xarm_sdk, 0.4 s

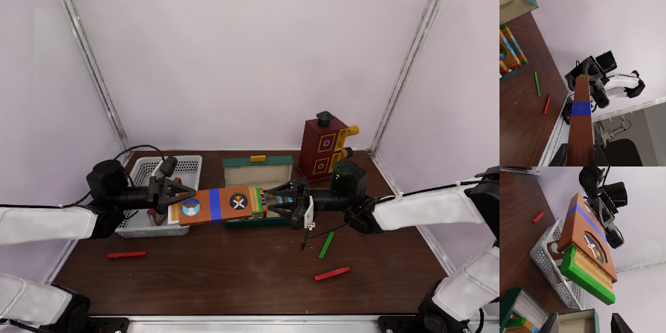R 238 -49 208, 8 99 -9, 31 6 95, 40. L 240 156 228, 10 -100 -2, -37 -5 93, 21. Camera -176 10 659, 77 0 -63, 0 -100 0
right.set_servo_cartesian([237.9, -49.4, 207.7, 95.4, -17.6, 173.5])
right.set_gripper_position(361)
left.set_servo_cartesian([239.6, 155.9, 227.7, 90.9, -21.7, 5.3])
left.set_gripper_position(189)

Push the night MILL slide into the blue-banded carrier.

right.set_servo_cartesian([233.4, -60.6, 211.9, 102.1, -40.5, 172.2])
right.set_gripper_position(367)
left.set_servo_cartesian([231.3, 144.9, 221.4, 93.4, -43.3, 6.0])
left.set_gripper_position(0)
